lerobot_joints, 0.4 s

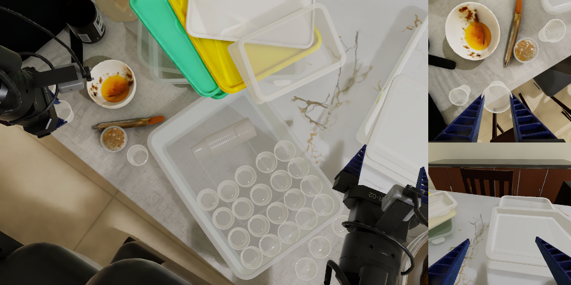R joints 9 -19 5 -134 -9 40 -82, 444 -223 184, 96 14 -26, 15 -99 2, 103. L joints 18 58 23 -134 69 93 107, 226 356 111, 17 -16 -97, -64 -77 1, 40. Camera 200 -5 965, 14 8 -99, 51 -86 0
{"right_j1.pos": 9.5, "right_j2.pos": -19.2, "right_j3.pos": 5.0, "right_j4.pos": -134.2, "right_j5.pos": -9.3, "right_j6.pos": 39.9, "right_j7.pos": -81.5, "right_grip.pos": 100, "left_j1.pos": 17.6, "left_j2.pos": 57.6, "left_j3.pos": 23.1, "left_j4.pos": -134.1, "left_j5.pos": 69.2, "left_j6.pos": 92.9, "left_j7.pos": 107.2, "left_grip.pos": 39}

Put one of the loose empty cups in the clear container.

{"right_j1.pos": 9.5, "right_j2.pos": -19.2, "right_j3.pos": 5.0, "right_j4.pos": -134.2, "right_j5.pos": -9.3, "right_j6.pos": 39.9, "right_j7.pos": -81.5, "right_grip.pos": 100, "left_j1.pos": 18.7, "left_j2.pos": 59.8, "left_j3.pos": 24.0, "left_j4.pos": -134.8, "left_j5.pos": 70.6, "left_j6.pos": 91.4, "left_j7.pos": 106.2, "left_grip.pos": 36}
